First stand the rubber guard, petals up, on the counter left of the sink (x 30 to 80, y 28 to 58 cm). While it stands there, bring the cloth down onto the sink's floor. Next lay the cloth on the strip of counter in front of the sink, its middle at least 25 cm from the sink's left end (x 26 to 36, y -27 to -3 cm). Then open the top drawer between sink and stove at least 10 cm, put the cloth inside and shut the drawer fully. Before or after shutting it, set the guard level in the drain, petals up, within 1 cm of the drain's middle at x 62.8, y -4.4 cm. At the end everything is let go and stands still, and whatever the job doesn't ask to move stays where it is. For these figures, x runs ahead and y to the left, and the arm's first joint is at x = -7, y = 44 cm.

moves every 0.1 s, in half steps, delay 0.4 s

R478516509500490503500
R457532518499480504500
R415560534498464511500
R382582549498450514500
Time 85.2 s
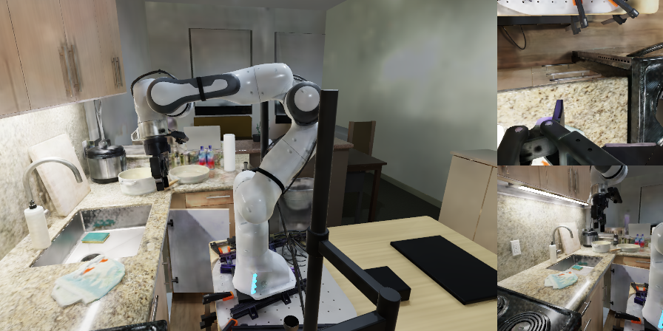C516 R433582461516595475513473405088e541512470

R360598559498442514500
R347602564501438514500
R340602568501436514500
R336600570502434515500
R335598568502434515500
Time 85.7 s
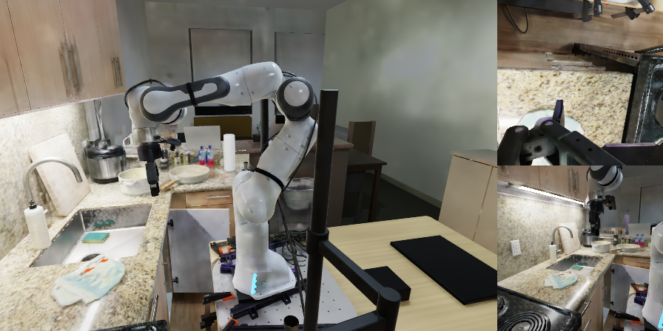C516 R423590464514596475531472409088e532509471

R332598566501436517500
R332598566501436517500
R330600567499434518500
R329602569499434518500
R328604570499434518500
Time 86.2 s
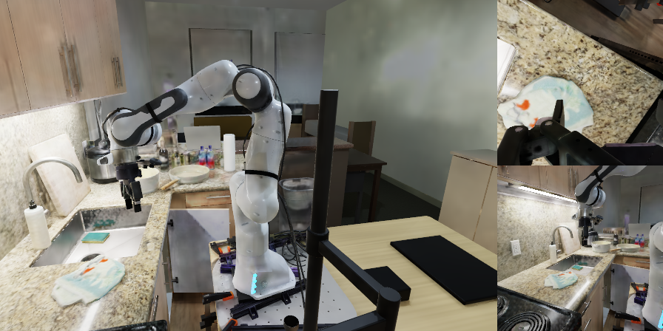C516 R398609474513597479566476429088e502503469

R326606574502434518500
R326606574501434520500
R328608570499434518500
R327610564498434520500
R331616560495434520500
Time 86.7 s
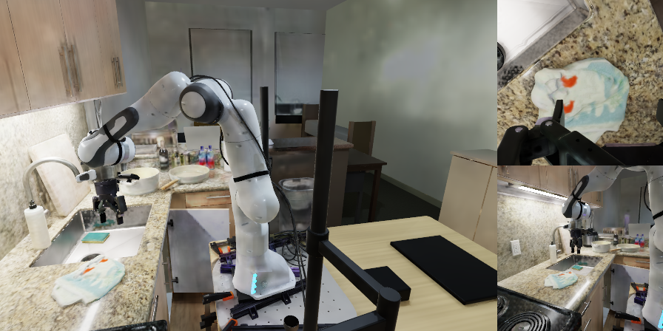C516 R371627484509598481591484462088e469510460

R335622553494434522500
R341632544495452517500
R347640537496470513500
R360640526498486509500
R373638517497492506500
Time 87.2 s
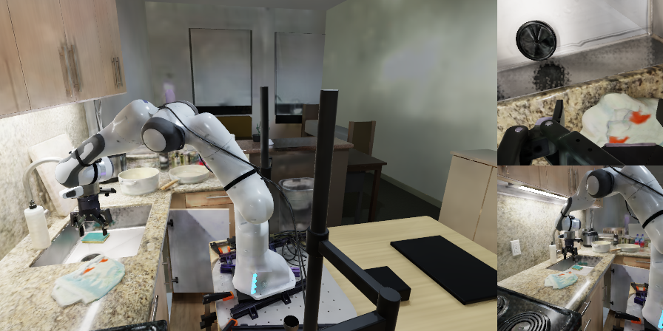C516 R343649495506599484600495506088e440533462

R400610509496496504500
R418584504
R441544503
R455512502494502503500
R467494500494502503500
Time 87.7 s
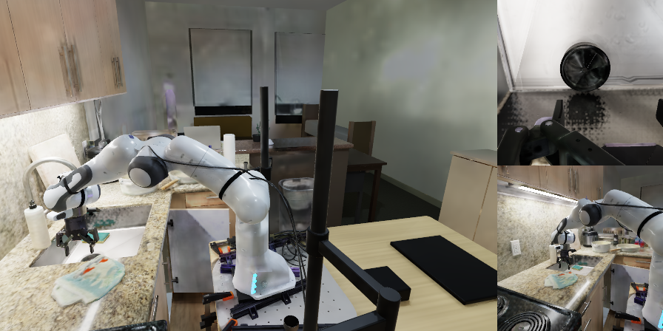C516 R324675500505599485598498519088e426560469

R476486500494502503500
R482486499496504502500
R486490498
R490494499
R493498499
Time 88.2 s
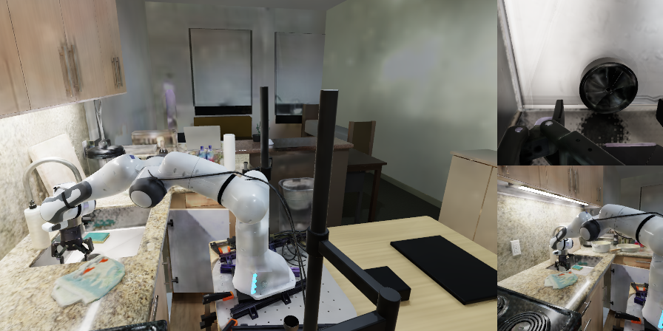C516 R318682500504599485598499520088e423575473

hold
hold
hold
hold
hold
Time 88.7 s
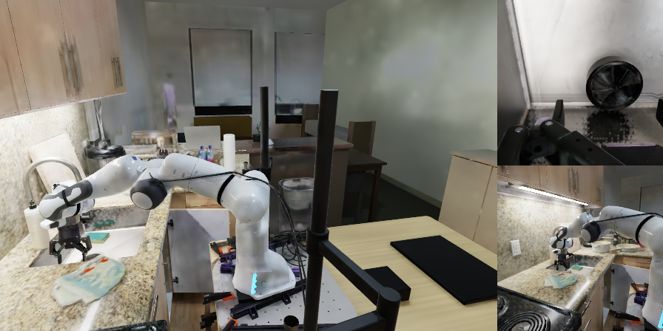C516 R316680500503599483598500519088e423577474

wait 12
R513524506
R525552514
R531580520
R532602524
R522604512
R511598499500496506500
R503572479499496507500
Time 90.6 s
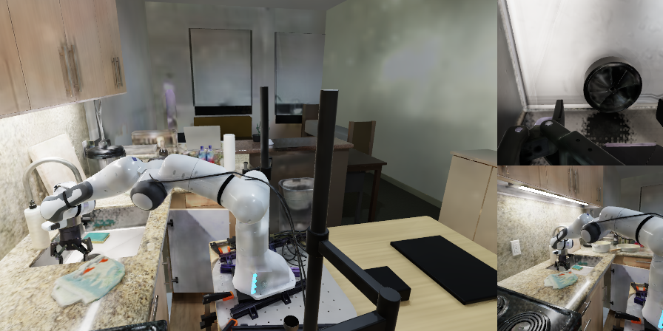C516 R318683500505598483598498518088e423579475

R500548465499496507500
R499528456499496507500
R501514452500496506500
R503508464502496504500
R503500481
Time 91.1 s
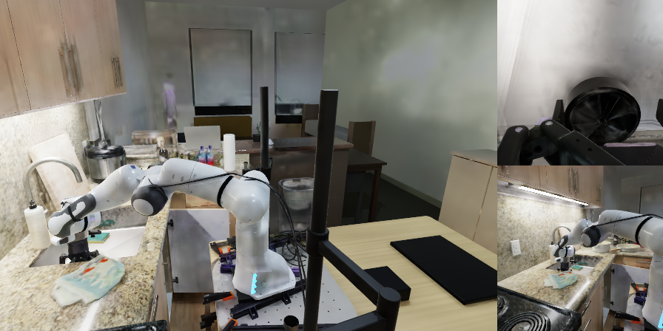C516 R323699500506598483599497517087e423583474

R503496494
R502496504
R502496507500500506460
R500498506500500506460
R503500503500500503460
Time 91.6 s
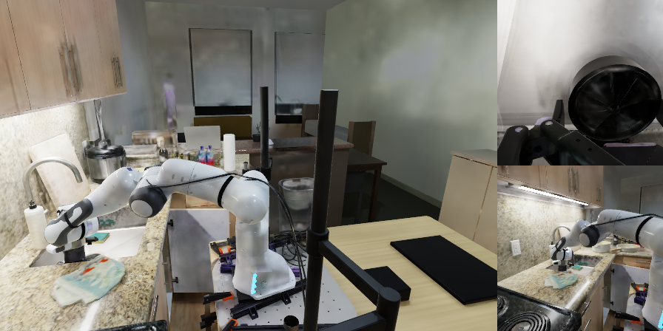C516 R323702493505598483598498519088e422582471

R501498499499498501460
R501498499499498501460
R499500499499498501460
hold
hold
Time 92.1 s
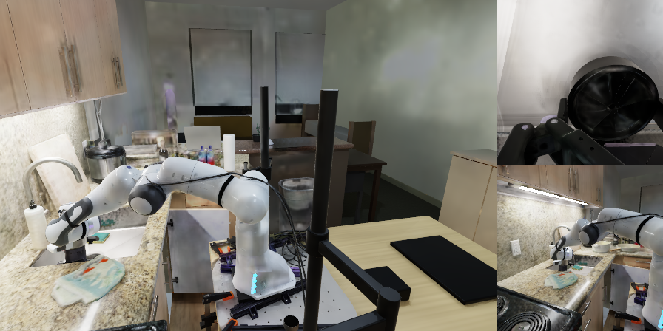C516 R324701493504599483598499518081e422580470

hold
hold
hold
hold
hold
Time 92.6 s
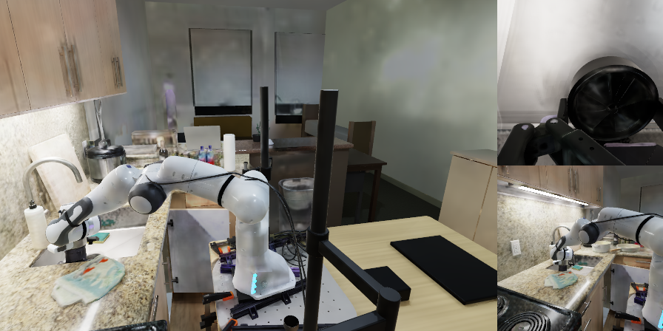C516 R324701493503598483598500519081e422579470

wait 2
R495474509
R494446516
R494396524500502500490
R500356527500504497490
R514328518500512494490
R526314507501518493490
R536314493502524491490
R543318482502528489490
R547340445504536487490
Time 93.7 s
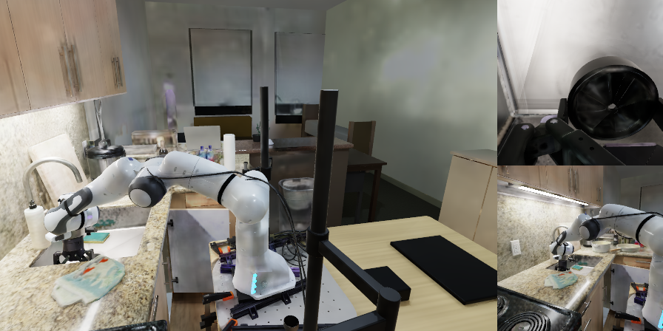C516 R319688496499598482598504517081e424573471

R546360414504544487490
R542412374505552488490
R541456345505556488490
R525496336507560490490
R511518337507560493490
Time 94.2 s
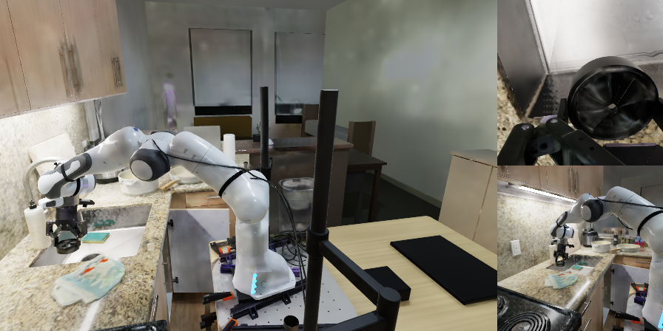C516 R318654494495598480600505502081e429551468

R488534362508560494490
R471540384507558495490
R472556433506542497490
R473576476506528500490
R476576505506516500490
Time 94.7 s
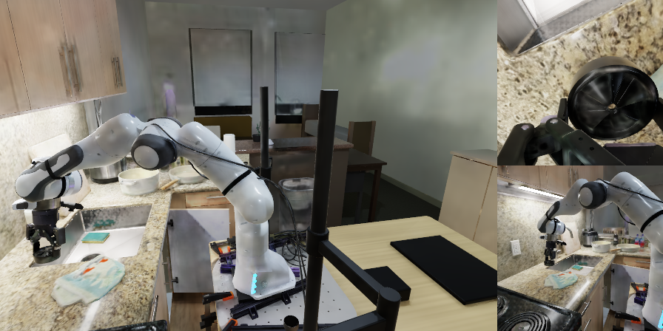C516 R320646462494598481596500471081e435539455

R480568516506512500490
R479554514504508501490
R478542509504508501490
R478526507501506501490
R478518504501506501490
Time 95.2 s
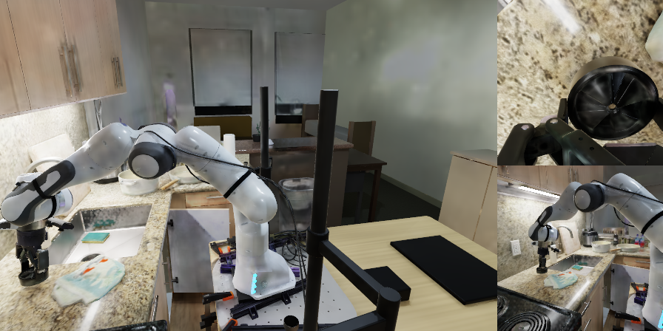C516 R318656449492598483589499454081e433543447

R478510504501506501514
R480508504501506501507
R480508504501506501507
R483510504
R485510505
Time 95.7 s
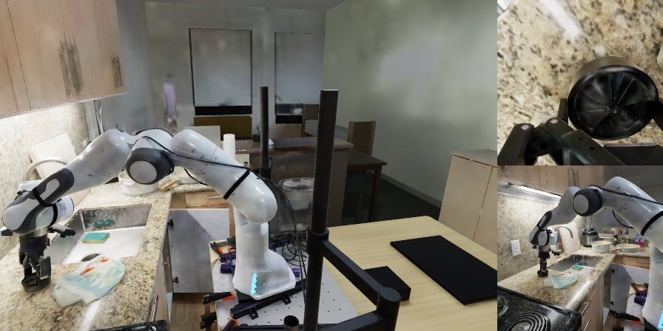C516 R318661450492598484588499453081e432546447

R489510503
R493506502
R496502502
hold
R500496503
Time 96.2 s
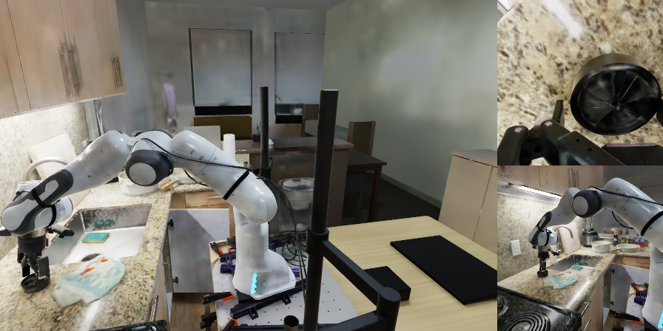C516 R316662450492598485587500451088e431547447

R503496503
R503498503
R504498501
R504498501
R506498500
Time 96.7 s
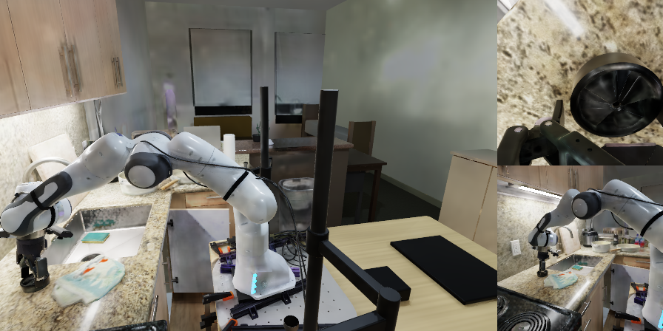C516 R315662450491598485587500451088e430549447

R506500500
R504500498
R504500498
R504500498
R504500498
R504500498
R504500498
R504500498
R504500498
R506500500
R504498501
hold
R501496501
R501496501
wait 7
R504476504
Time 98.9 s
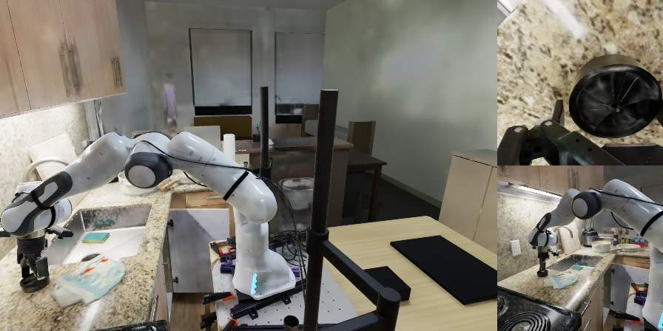C516 R316662451491599485587500451088e431548447

R508450510
R523422516
R542402519
R590398523501502496488
R631400522503508494488
R670428528508540488474
R690454530513572482483
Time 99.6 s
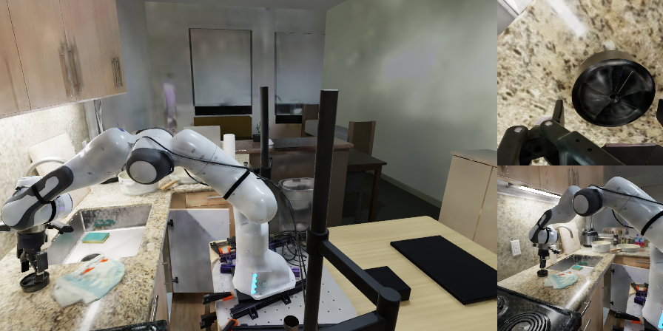C516 R316654452490598485587501450088e435542447

R690478530518590481469
R681492527519594482480
R643496522515578487482
R604494519512564492492
R556490513508540500494
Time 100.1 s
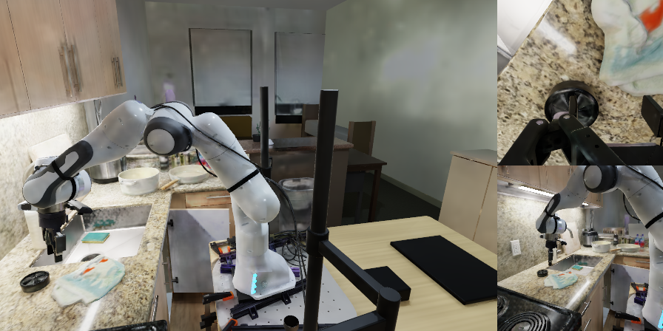C516 R338642458494599491575498433060e448525447

R520488510506524503500
R498488509504512504500
R486490509506508505500
R482490508506506505500
R480490507506504505500
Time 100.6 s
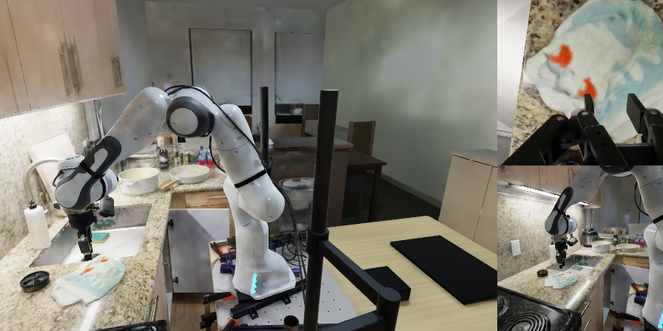C516 R363642462502600498542498409037e462514446

R485492505504502504500
R487492505
R492494503
R493496502
R494498500
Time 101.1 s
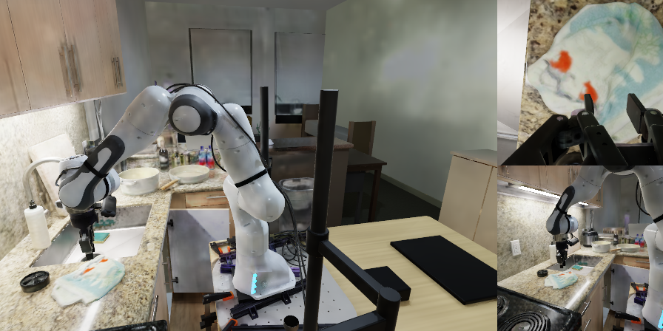C516 R363642462501600500538499408037e463513447

R494500500
hold
hold
hold
hold
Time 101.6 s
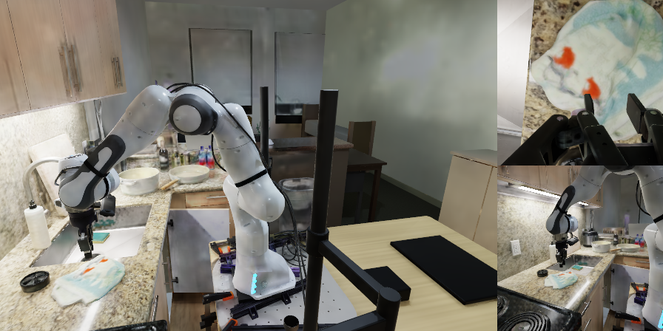C516 R362640462500600501538501407037e463513447

hold
hold
hold
hold
hold
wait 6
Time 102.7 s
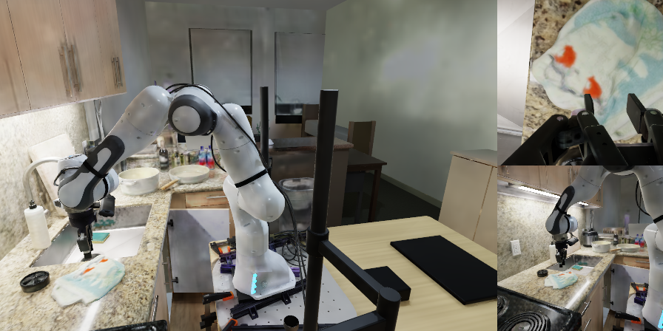C516 R361641463500600501538501408037e463514446

R497520503500504500500
R493542505500508500500
R489564506499510501500
R482578505499512501500
R479576505500510503500
R480568504500506503500
R480556501
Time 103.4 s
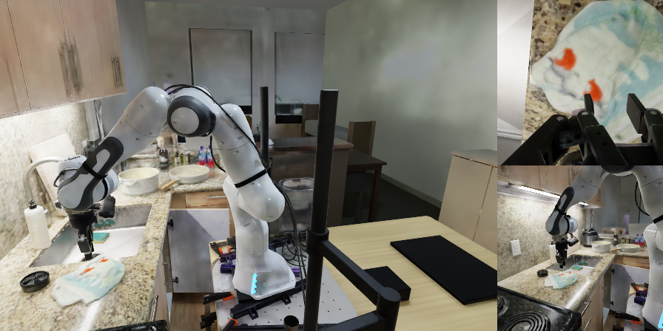C516 R362643463501600501537500407037e461515446

R483546498499500507500
R484530499499498507500
R487516499499498507500
R487508499497498506463
R487504499497498506463
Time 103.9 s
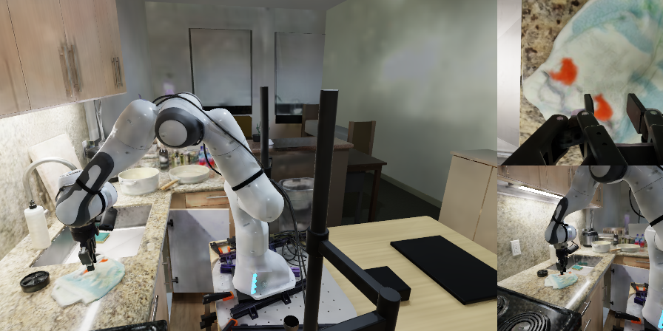C516 R361656464503600501531500405037e454520443

R490506499497498506467
R493508499497498506477
R496508499499500504488
R499506499499500504491
R500504497500500503491
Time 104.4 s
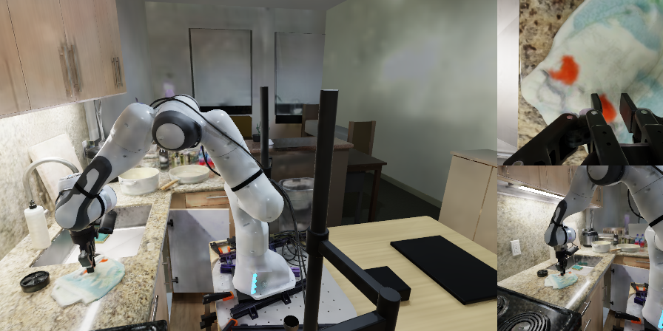C516 R360657464502600502532501405013e453522442

R501504499499500501492
R504504498
R504504498
R506502500
R506502500
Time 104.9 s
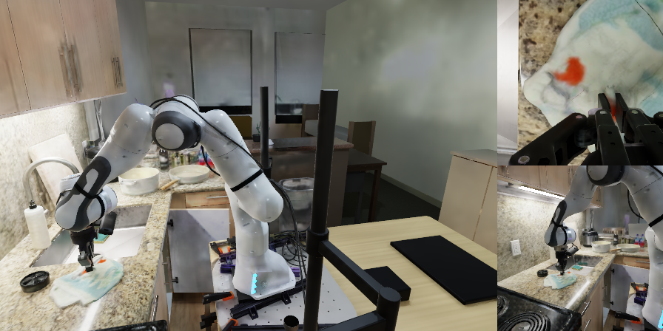C516 R359658464500600501532500405009e452522443

R506502500
R506502500
R506502500
R506502500
R506502500
R506502500
R506502500
R506502500
R503498508501482499492
R504492517501466499492
R499490534501436499492
R498488550501414499492
R494488563501400499492
R495488568501396499492
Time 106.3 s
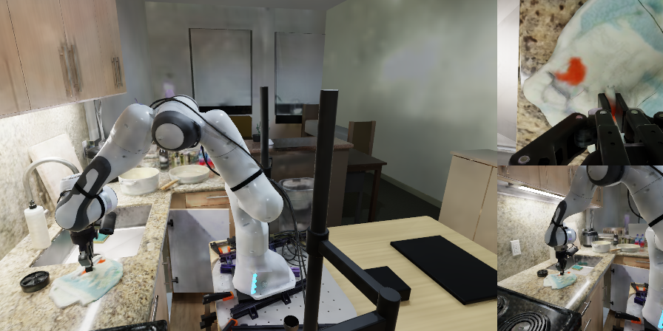C516 R359658464500600500536500407009e452522443

R491488590503424500492
R486488607504452498492
R480480623504476498492
R472474629503488497492
R458472638503494494492
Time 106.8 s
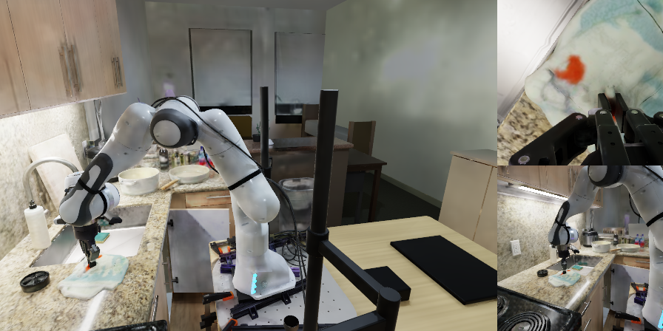C516 R357658471499600499578500438009e450522449

R448472642503496494492
R437488651503496494492
R431508656503496494492
R441562630501498493492
R452608603501498493492
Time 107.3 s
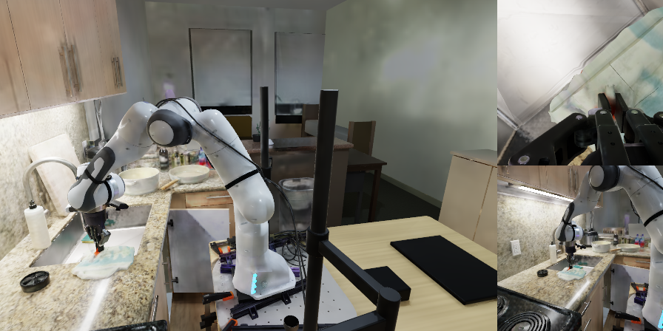C516 R353655494497600500586502449009e447525458

R462624571500498494492
R467620554
R464594557
R462570563
R461552575
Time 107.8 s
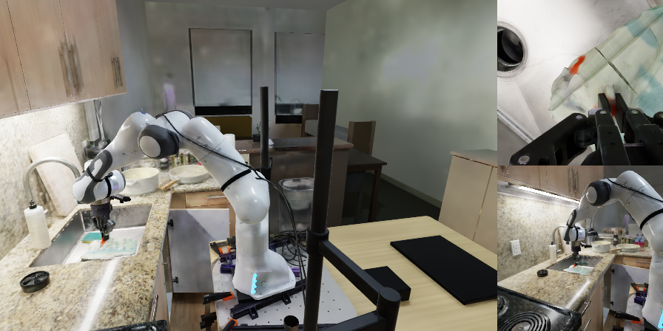C516 R345663519498600500586502450009e438536469

R460542583
R463538585
R467538581
R471534568
R473530559
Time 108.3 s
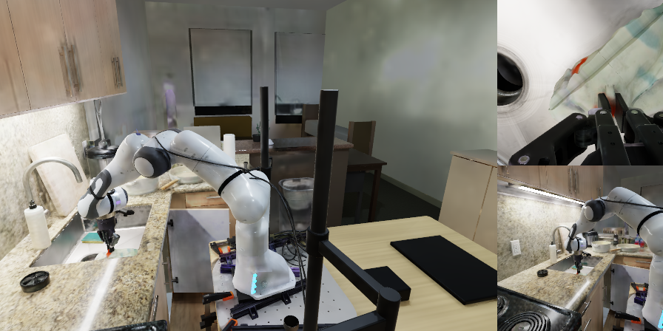C516 R343683530500600501587500450009e430553477

R476514535
R478500518
R482490505
R486484498
R489482498
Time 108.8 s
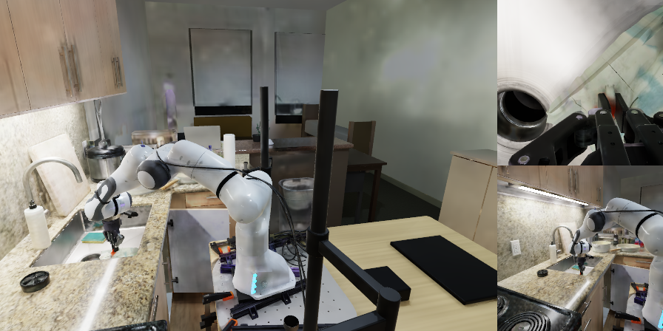C516 R340692544498600501586502449009e428566485

R491482498
R494484500
R500490503
R503496506
R507500507
